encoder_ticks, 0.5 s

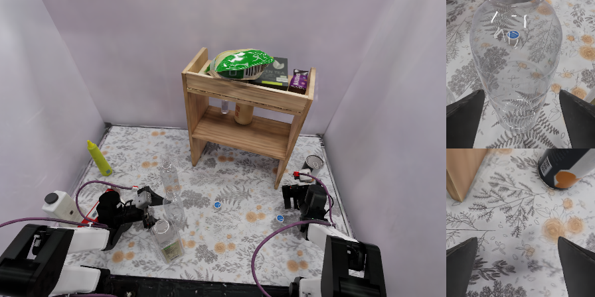R joints -9 81 26 27 -5 -18, 366 -358 71, 89 -5 -46, 7 -97 24, 84. L joints -5 80 12 53 65 13, 248 132 101, 33 -94 -11, -94 -34 1, 77. Camera -110 -50 866, 66 1 -75, 4 -100 3
1945,2965,2340,2357,1992,1848,84,1988,2958,2180,2652,2784,2197,77

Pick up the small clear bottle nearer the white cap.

2000,2852,2390,1989,1934,1610,85,1932,3091,2181,2811,2713,2161,77
